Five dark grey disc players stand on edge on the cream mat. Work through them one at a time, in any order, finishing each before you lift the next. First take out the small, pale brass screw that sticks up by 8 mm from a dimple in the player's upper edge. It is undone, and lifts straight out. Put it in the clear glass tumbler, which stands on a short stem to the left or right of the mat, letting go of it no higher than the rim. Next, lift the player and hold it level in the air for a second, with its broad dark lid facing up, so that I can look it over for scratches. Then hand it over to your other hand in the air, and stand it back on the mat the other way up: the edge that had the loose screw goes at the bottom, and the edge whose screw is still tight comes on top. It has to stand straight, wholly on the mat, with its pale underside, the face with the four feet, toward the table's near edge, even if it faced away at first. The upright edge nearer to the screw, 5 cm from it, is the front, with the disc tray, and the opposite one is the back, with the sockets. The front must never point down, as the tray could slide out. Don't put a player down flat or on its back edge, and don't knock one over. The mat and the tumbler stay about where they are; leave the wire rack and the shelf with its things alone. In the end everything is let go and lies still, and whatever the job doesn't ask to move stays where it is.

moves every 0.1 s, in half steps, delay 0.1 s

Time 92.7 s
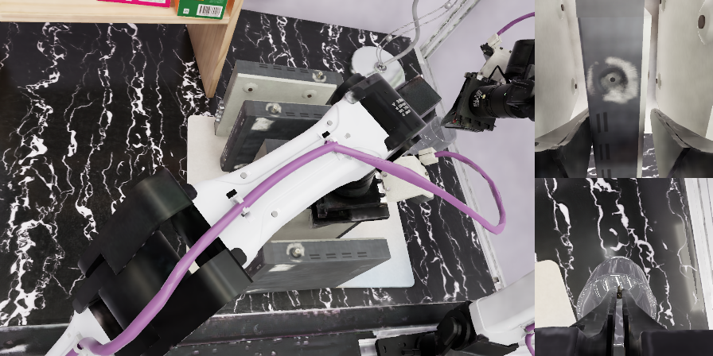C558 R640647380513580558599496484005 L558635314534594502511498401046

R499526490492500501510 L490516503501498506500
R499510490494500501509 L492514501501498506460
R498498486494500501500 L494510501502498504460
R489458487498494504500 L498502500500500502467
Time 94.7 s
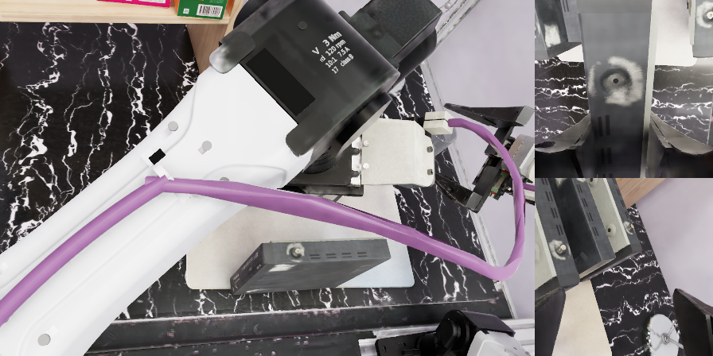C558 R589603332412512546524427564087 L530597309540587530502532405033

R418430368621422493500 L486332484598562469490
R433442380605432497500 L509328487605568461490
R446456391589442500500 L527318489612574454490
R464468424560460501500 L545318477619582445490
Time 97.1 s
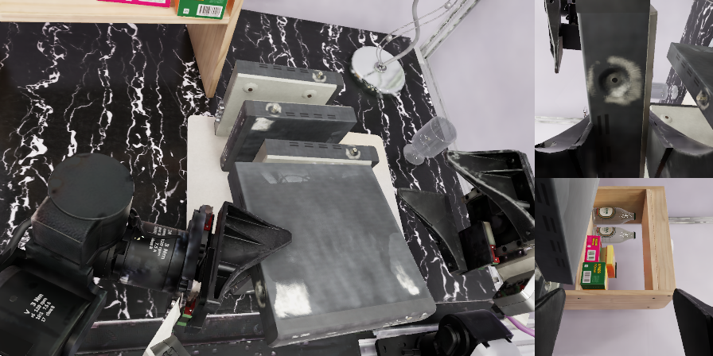C558 R573592306400496499504400499087 L534599286599504488494598481033

L495440489532504487490
L497448492527502491490
L498458498521500492490
L500476502511498495490
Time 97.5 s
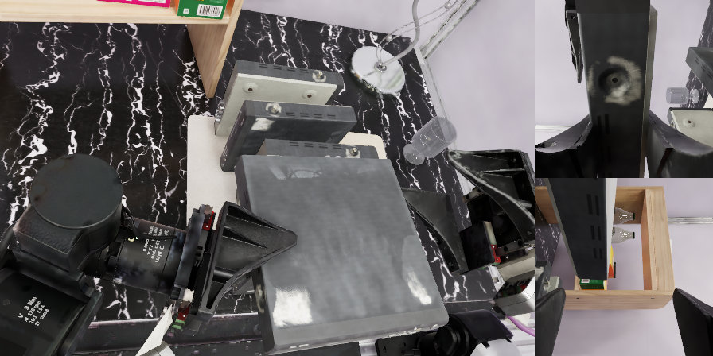C558 R573592306400496499504400499087 L533593284599501484498600492033

L501494508
L501508510496494502490
L501514510492494503490
L501514510492494503490
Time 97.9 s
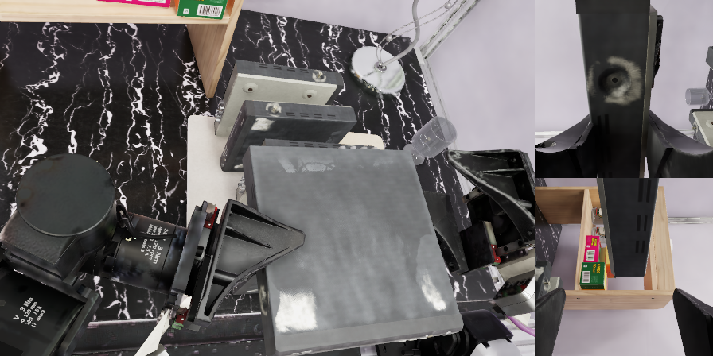C558 R573592306400496499504400499087 L533589283598499483500600500033

L501514510492494503490
L501512510494496503490
L501510506494498501490
L500506502
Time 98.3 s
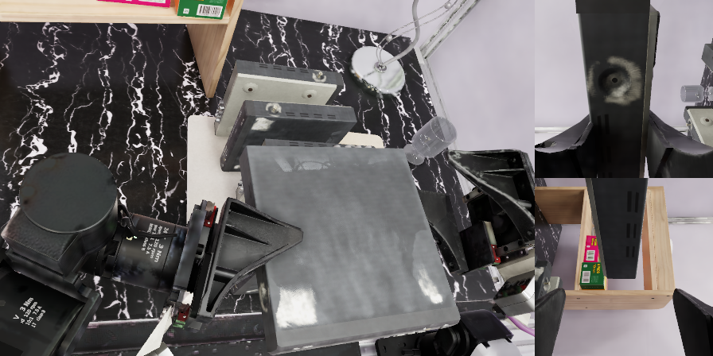C558 R573592306400496499504400499087 L533590284599500485499600497033

L500504500
hold
hold
R487496489504490500500
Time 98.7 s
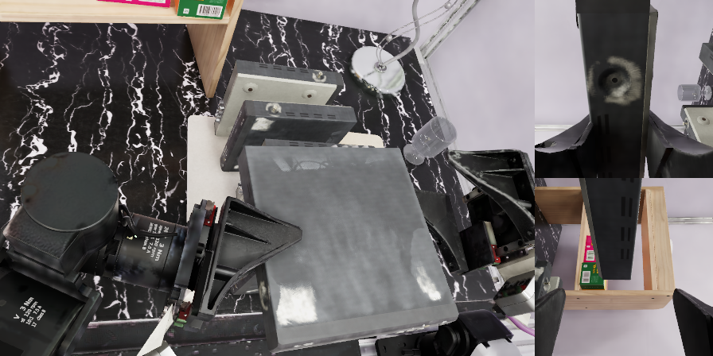C558 R573592306400496499504400499087 L533591284599500485499600495033

R474492477506480501500
R453490451506462501493 L500504498
R439492435506450501493 L500506498
R438498427504446500479 L500508500
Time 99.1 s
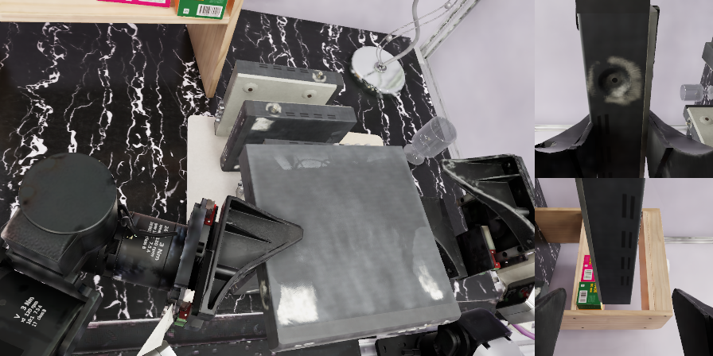C558 R569590301401496486504400499083 L533590284599500485500600496033

R444502427504450502484 L500506500
R460504443504462502489
R471504455504470502500
R484506478500484500460
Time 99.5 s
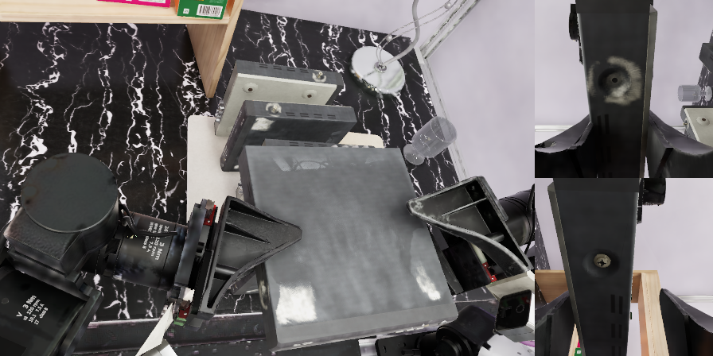C558 R560590289408496460504400499065 L533591284599500485500600495033

R493508491500492500460
R498506502500498500460
R500502500504498502468 L500510500494500503490
R500494500508498505469 L502518500487500505490
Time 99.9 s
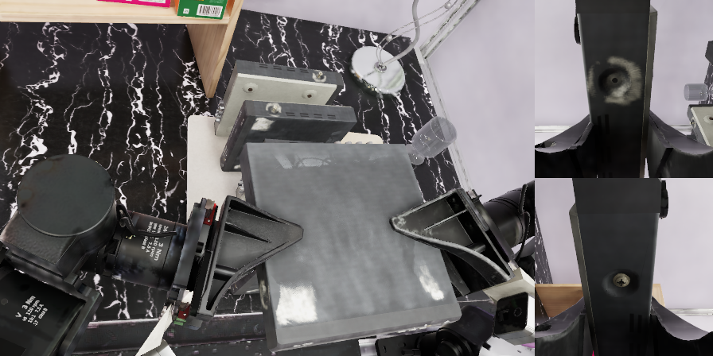C558 R558591287410496456504400501033 L533590284599499485501600499033

R500484498513498507469 L502528502481500508490
R502474496519500512490 L502540502475500509490
R503462494526500517490 L502552502466500512490
R505456492528500519490 L502558502462500514540
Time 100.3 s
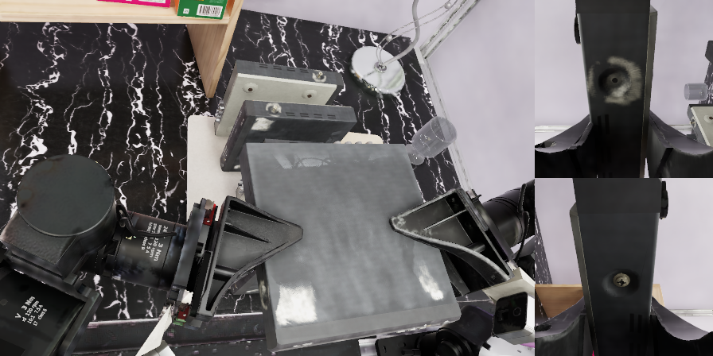C558 R558591287410496456504400501033 L533590284599499485501600499033

R505452492532500520490 L502564502458500516540
R510454505530508519490 L493564505456498513540
R512460519526516517490 L483558508460494512519
R523454545527538513490 L443558540459468510515
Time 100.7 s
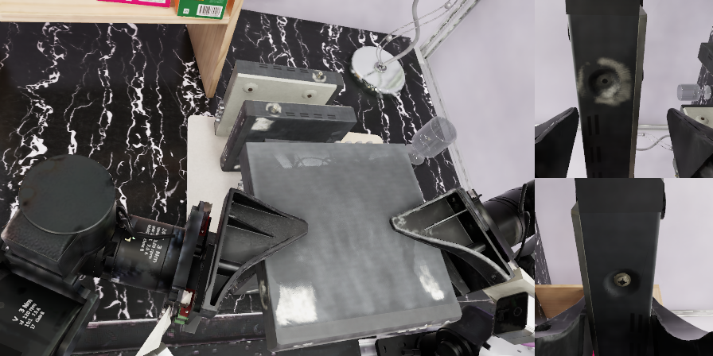C558 R558591287410496456504400501032 L532591284599500486499600495075

R533450566527556511490 L408564568453446507509
R538438573528570503490 L368568600435410505500
R541422569528576497490 L348572618415388501500
R546414559524578487490 L374588607384394497500
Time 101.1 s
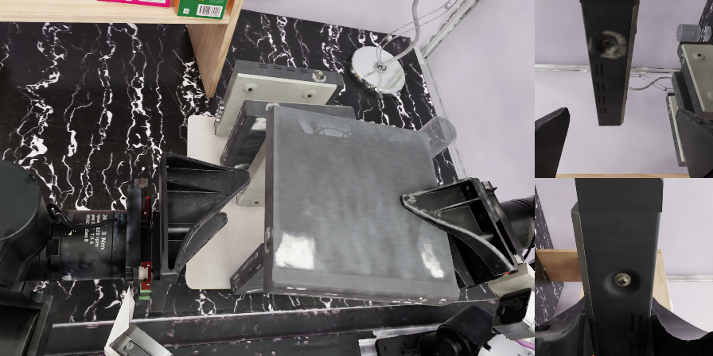C558 R562589295403499477502400500032 L516592296598500520502600490086

R552418554517578478490 L399602598360402493500
R563426553502580466490 L428604569352412488500
R569432548490578461490 L442616548346414489500
R575440549481578458490 L449612529352412490500
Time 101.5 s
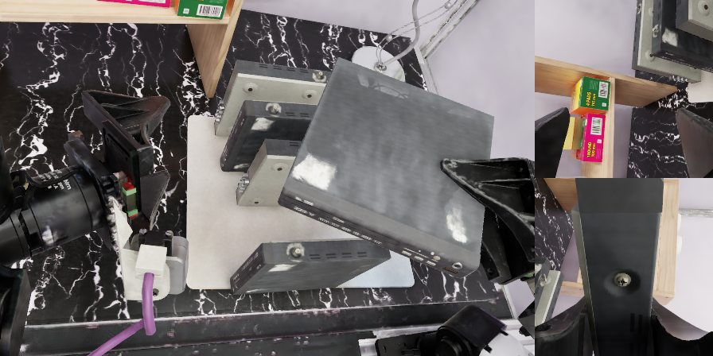C558 R569580301402514512487401506032 L501597312579517559519585450086

R581450549472580459490 L448594514362408493500
R580464545464580462490 L452572515380408495500
R578468539459580467490 L460554514396408497500
R559478533458578475490 L480540514422430497500
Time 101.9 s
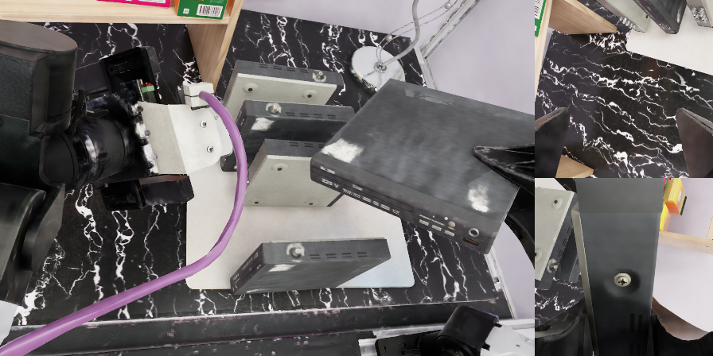C558 R578577303418546533465413535032 L496604320556550566546547425086

R541486527458574481490 L495524510446448498500
R513502526459568487490 L498520496464468498500
R493512525460562494490 L499520488476480499500
R475528529460556498490 L498520480480488500500
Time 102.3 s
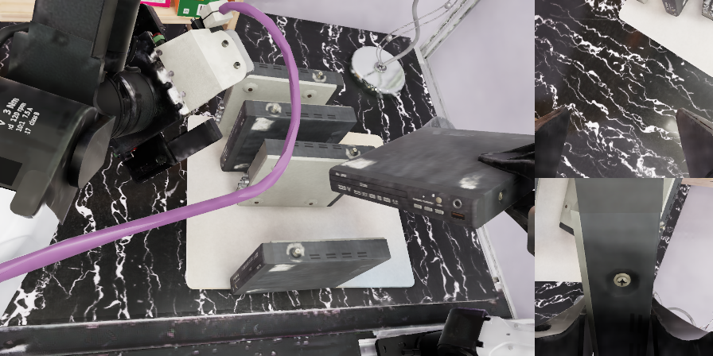C558 R582581304442573537465437569032 L495605325542563565563532429086

R461534528459550504490 L502520478482494500500
R442550536459544506490 L504518478484496498500
R423566542455538507490 L506518479484498498500
R418584549455530503490 L506518481484498498500
